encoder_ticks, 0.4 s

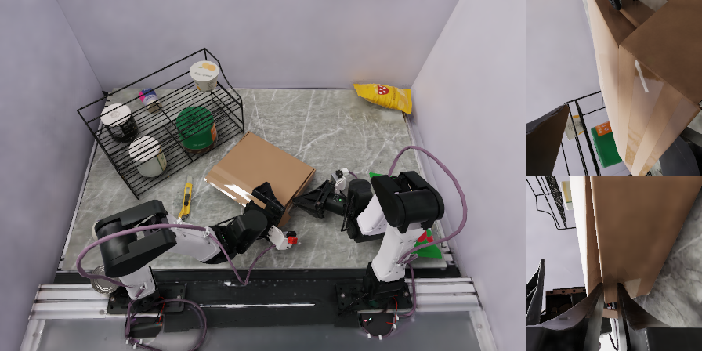R joints 8 107 15 70 -46 74, 272 -116 57, 52 81 -26, -13 -23 -96, 16. L joints -66 98 33 39 -28 79, 260 -13 98, 76 -54 -37, -28 24 -93, 85. Camera -181 21 963, 51 -3 -86, -2 -100 2
2144,3265,2217,2840,1525,2887,16,1293,3159,2421,2495,1728,2950,85

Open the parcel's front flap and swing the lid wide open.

2144,3260,2217,2821,1525,2883,15,1300,3064,2482,2349,1734,2952,86
